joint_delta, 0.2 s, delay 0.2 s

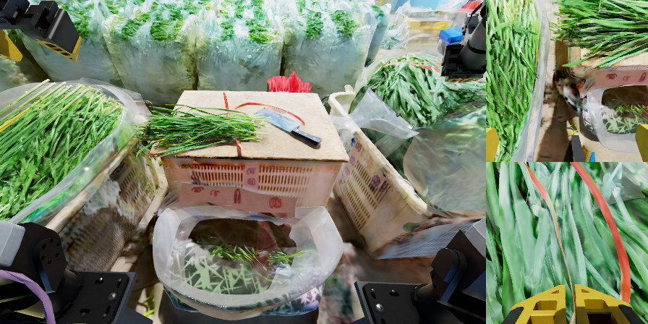R joints -22 110 99 -38 14 -3, 462 -534 208, 49 -47 -73, -48 -85 23, 2. L joints 13 78 97 -83 7 12, 279 346 306, 45 -2 -89, -1 -100 2, 93. Camera -73 -1 404, 72 2 -69, 4 -100 0

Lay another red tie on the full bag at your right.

R490483491521506502499
